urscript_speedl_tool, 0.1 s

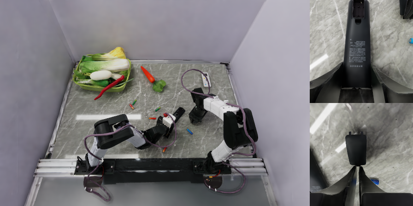R 254 926 446, 11 98 16, 77 2 -64, 8. L 104 935 422, 59 34 73, 78 0 -62, 47. Camera 953, 2 85 52, 100 -2 0

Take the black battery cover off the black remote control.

speedl(in_tool([0.000, 0.000, 0.000, 0.00, 0.00, 0.00]), a=5) # right
rq_move(255) # right
speedl(in_tool([-0.022, -0.003, -0.005, -0.01, -0.12, 0.02]), a=5) # left
rq_move(250) # left
